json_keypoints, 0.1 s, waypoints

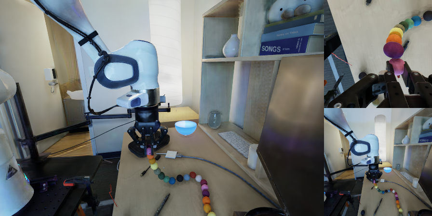R 428 88 167, 0 -1 -100, 99 -11 0, 18. Camera 452 -386 456, 5 96 -28, 100 -6 -3
{"arm": {"points": [428.5, 89.7, 286.7, 409.3, 90.1, 166.8, 447.2, 85.9, 166.7]}}

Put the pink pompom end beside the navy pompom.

{"arm": {"points": [381.0, 89.2, 246.5, 378.4, 91.6, 126.2, 398.2, 89.4, 127.3]}}
